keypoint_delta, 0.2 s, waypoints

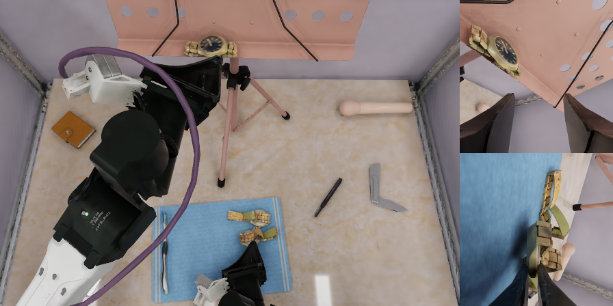R 47 898 119, -22 43 88, -12 -90 42, 11. L -40 422 304, 17 2 99, 47 -88 -6, 45. Camera 929, 0 92 38, 100 1 0

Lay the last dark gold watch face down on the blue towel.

R500500500499490504502510495 L500497498500496500495504500
